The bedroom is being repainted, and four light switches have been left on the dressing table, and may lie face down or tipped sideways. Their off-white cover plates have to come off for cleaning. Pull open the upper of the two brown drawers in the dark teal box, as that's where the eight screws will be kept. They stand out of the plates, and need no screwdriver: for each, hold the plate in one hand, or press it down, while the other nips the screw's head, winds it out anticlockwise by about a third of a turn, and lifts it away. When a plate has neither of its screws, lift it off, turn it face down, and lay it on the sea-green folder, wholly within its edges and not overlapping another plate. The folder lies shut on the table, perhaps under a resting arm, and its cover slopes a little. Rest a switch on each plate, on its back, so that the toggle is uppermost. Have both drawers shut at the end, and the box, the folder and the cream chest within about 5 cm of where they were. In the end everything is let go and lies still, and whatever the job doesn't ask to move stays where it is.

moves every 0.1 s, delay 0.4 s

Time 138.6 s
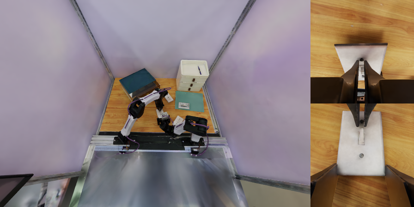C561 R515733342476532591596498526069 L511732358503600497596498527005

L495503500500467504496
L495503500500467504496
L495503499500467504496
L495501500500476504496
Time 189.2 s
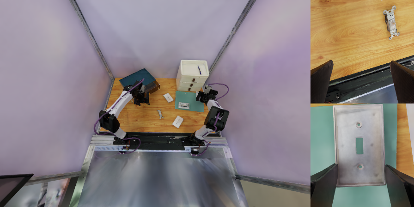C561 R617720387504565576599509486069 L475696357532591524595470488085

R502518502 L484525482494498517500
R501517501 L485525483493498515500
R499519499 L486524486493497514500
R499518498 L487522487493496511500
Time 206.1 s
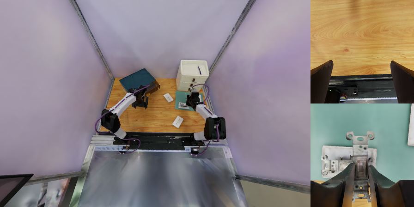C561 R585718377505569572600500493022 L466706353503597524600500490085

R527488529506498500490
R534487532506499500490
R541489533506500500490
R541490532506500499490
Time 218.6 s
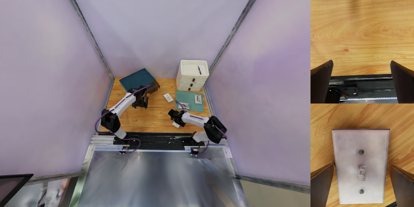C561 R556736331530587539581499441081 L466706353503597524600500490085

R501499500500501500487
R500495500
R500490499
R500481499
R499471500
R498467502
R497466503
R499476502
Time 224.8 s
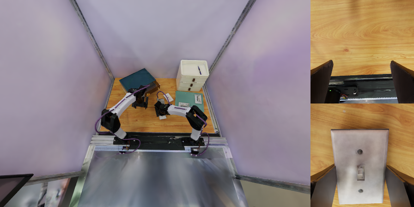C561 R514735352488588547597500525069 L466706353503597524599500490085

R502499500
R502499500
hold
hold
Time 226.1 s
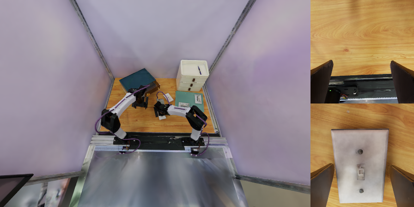C561 R514736352488587547597500525084 L466706353503597524599500490085

R500470501
R497464503
R494462506502500503500
R495468502509500504500
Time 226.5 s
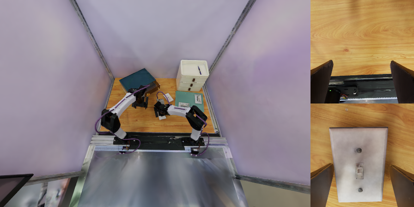C561 R515736351489588546597499525085 L466706353503597524599500490085

R497474498515500505500
R500480491522501507500
R499484488527501508500
R496485491531502510500
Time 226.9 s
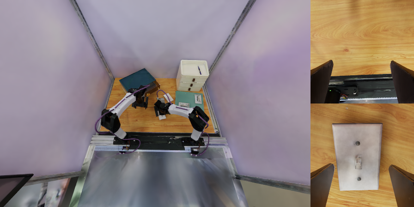C561 R515728352488588546597499525085 L466706353503597524599500490085

R493484496533504512500
R492482499534505514500
R491480500534505515500
R491479505527506514500
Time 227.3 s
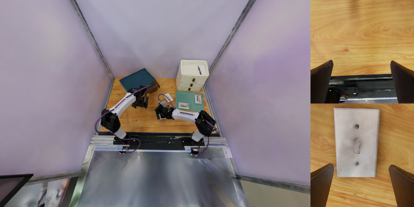C561 R517727344485581557596497529085 L466706353503597524599500490085

R491478506525506514500
R491478506523506514500
R494482502522505512500
R494483502519504511500
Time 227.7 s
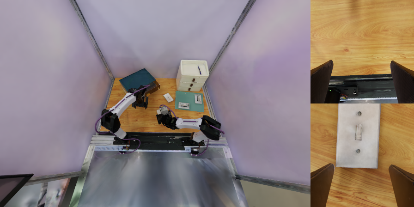C561 R518728338479561577595494531085 L466706353503597524599500490085

R494484505515504510500
R495489506512504508500
R496495505510504506500
R497500503509503504500
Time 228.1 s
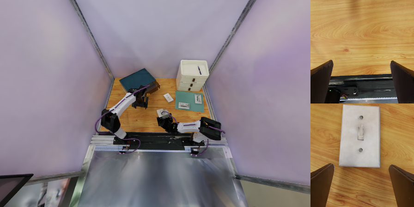C561 R518727337476546586596496529085 L466706353503597524599500490085

R497500503507503503500
R497496503506502503500
R496494503505502503500
R497495502504502502500
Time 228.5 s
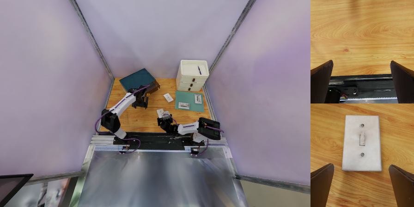C561 R517726337475537589596498528085 L466706353503597524599500490085

R499497502503502501500
R500498501503502501500
R500498501
hold
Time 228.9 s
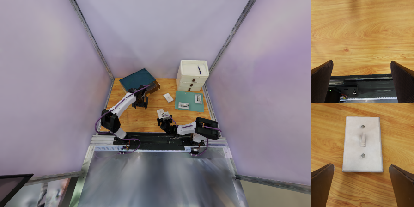C561 R516726338475535590596499527085 L466706353503597524599500490085

hold
hold
hold
hold
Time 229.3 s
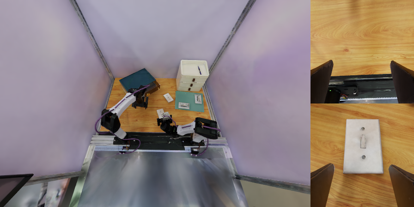C561 R516725338476532591597499526085 L466706353503597524599500490085

hold
R500504502 L507500501499504501460
R500506505 L515500502498508502460
R499507508 L529500503497516503460
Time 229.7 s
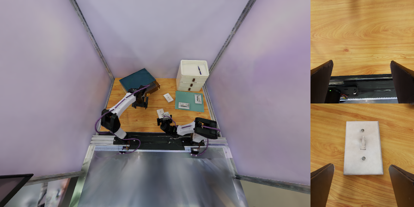C561 R516725338476531592597500525085 L466706353503597524599500490085

R499506510 L539500505496522504472
R498503508 L544500504495526504477
R497501506 L544500503494527505488
R496500503 L543499502493527505500
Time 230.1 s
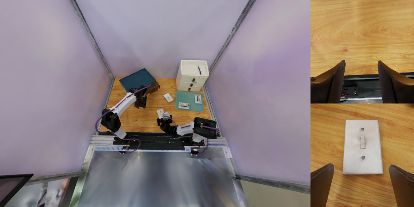C561 R516727338476531592597498526085 L469706354503597522599500485043

R496500502 L542499501493528506500
R497505502 L541500499493528506500
R497510502 L540501498492529506500
R498514501 L538504497492529507500
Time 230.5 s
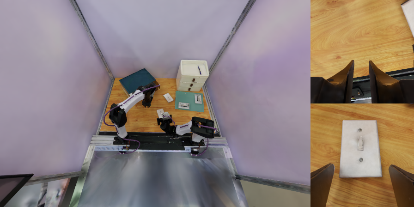C561 R517727340477531592597498525085 L485706356505598518592503461020

R498515501 L538507497492529507500
R497511501 L532517495491529508500
R496506502499499503500 L527523493491529508500
R496502502499500503500 L513520492492522507500
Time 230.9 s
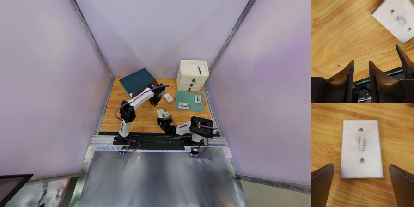C561 R516729340477531592597498525085 L498706358506599514580504440020

R496500502499500503500 L503522492493519506500
R497500502 L497520494494517505500
R497500502 L497520496495517503500
R496499502 L499523497495515503500
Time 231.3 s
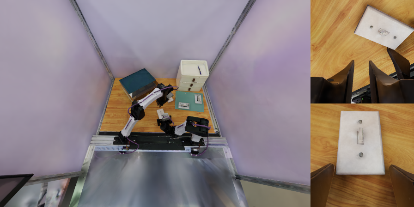C561 R517733340477532592597497525085 L512712359503600507559504419020

R497499502 L501523498496513502500
R496499501 L502520499497511501500
R496499501 L502519498497510501500
R496498500 L502519497497509501500
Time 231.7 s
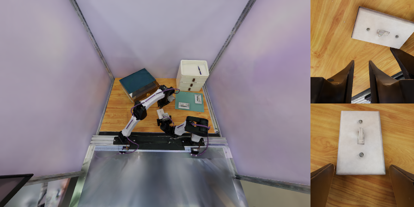C561 R517733340477532592597497525085 L510716358499600502547502412020

R497498501 L502517497497509501500
R497498501 L502518496497508501500
R498498501 L502515496497507501500
R498498501 L501513496497506501500
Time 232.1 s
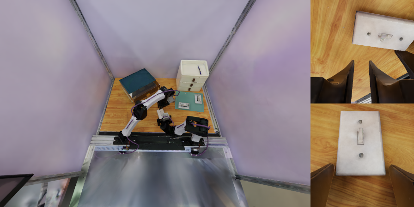C561 R517733340477532592597498525085 L510720359499600501541502409020

R498498500 L501510497497504501500
L500509496497503501500
L500509496497502502500
R501500500500500499471 L500508496497502501500
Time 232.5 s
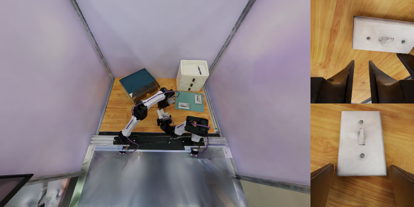C561 R516733340476532592597499525085 L511723359498600501536501407020

R501500500500500499471 L500508496497502501500
R501501500500500499479 L500505497
R501500500500500499487 L500501498
R501500499500500499487
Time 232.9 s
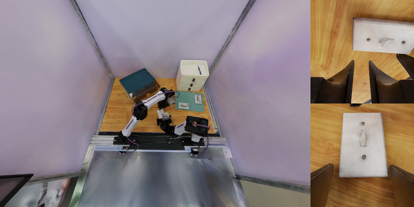C561 R516733341476532592597500525078 L511724359498600500534501406020

R501500499500500499487
hold
hold
hold
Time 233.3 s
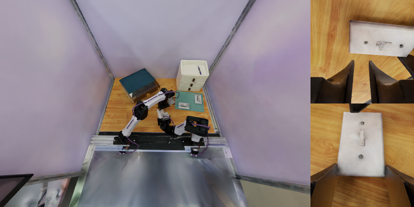C561 R516733341476532592597499525070 L511725358498600498532499405020

hold
hold
hold
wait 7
L502504499
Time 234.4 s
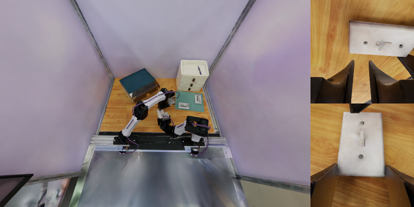C561 R516733341476532592597499525070 L511725358498600498532499405020

L503507498
L505511497
L506514496
L506511498
L504507500
L503503501
